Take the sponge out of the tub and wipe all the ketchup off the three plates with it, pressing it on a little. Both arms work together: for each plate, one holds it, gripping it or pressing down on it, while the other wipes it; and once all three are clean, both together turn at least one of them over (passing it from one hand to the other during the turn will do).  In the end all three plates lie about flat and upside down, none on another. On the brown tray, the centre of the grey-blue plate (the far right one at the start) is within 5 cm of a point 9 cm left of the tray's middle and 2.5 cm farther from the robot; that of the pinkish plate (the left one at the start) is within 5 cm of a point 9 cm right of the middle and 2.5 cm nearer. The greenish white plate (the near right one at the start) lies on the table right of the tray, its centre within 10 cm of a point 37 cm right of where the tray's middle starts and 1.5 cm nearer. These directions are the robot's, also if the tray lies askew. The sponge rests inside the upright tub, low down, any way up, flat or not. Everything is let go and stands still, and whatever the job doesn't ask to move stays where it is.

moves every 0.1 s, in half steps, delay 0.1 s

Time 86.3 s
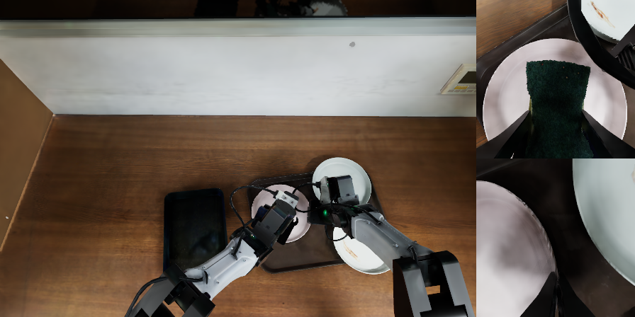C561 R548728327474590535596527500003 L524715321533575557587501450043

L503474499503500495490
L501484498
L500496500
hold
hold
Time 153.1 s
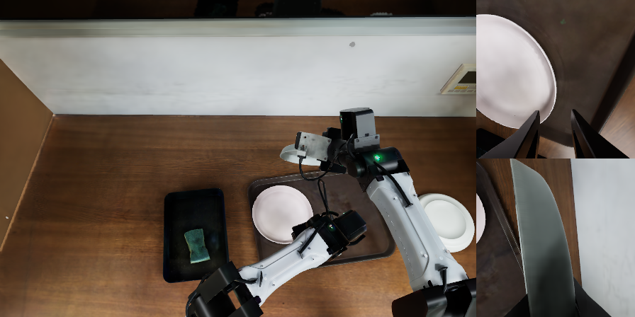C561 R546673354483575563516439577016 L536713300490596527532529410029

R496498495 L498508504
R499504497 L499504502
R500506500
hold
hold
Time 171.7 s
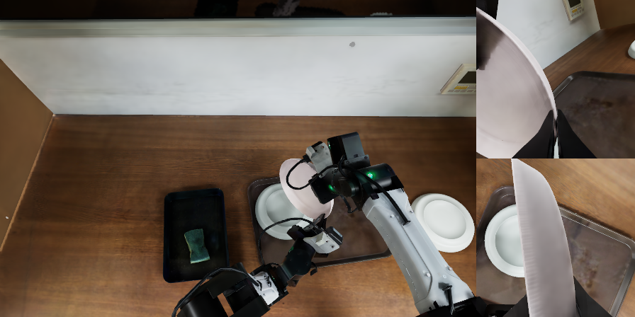C561 R546685333488591541586489549017 L551700315557510582574538444004

R502500501501500498484
R502500501500500500484
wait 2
L498498499501500498540
L498498499501500498540
L488500485500500500526
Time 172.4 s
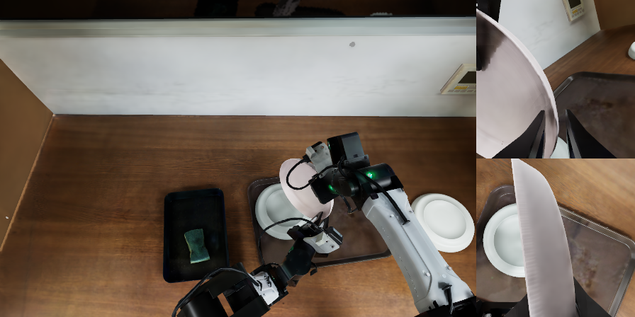C561 R546685333489591541586488549016 L551700315557509582574538444042

L479502471
R506496496503502495490 L458502450
R513494496504502488490 L446492434
R514492494505502487490 L455478448
R524486488508504475490 L448480474
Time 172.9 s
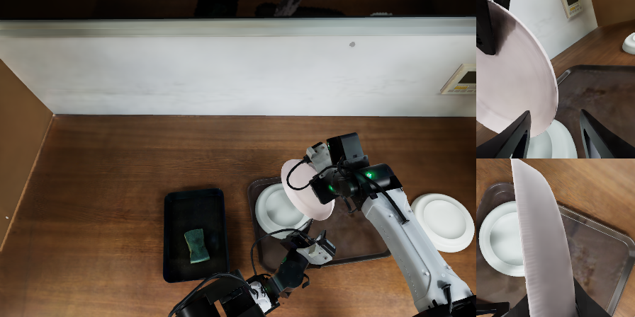C561 R548686333493591541587485548016 L545701307557511581573538444045

R537484481512504463490 L436486494
R547480474515504454490 L425490511
R551468474521504450490 L420490529
R557462477525504447490 L423492532
R559464476524504445490 L427492528500508500500
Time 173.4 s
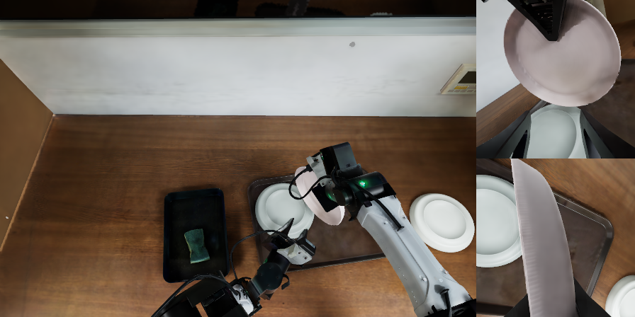C561 R556688329517588544582462543016 L530700311553510584576538448045

R560472475521506441490 L433492526500512500500
R560476475521506441490 L436490524502512501500
R563480474522506439490 L436492524502514501500
R566480473522506439490 L436492519502514501500
R564482472519506440490 L438492520504514502500
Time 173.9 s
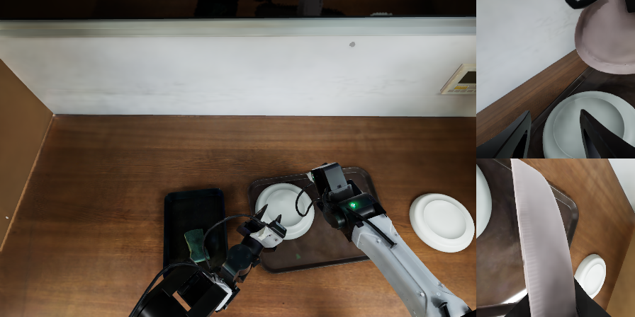C561 R566692325546572551565433535016 L514700321551511585577536448045

R558482474517506444490 L448490514504516502500
R545476478515504454490 L464492504504516502500
R538474479512504459490 L471492499504514502484
R531472482512504463490 L477494497504514502484
R527476482512502468490 L474494498502512501492
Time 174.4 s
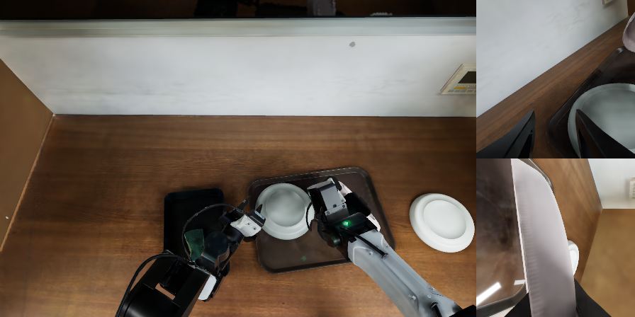C561 R575695322564555554547416529016 L504700327553510584577537447030

R522476484510502471490 L479494496501510503500
R517474484508502475490 L485496495501510503500
R513470488507500481490 L491496491501510503500
R510474489507500481490 L488496492501508503500
R510476489508500484490 L488496494501508503500
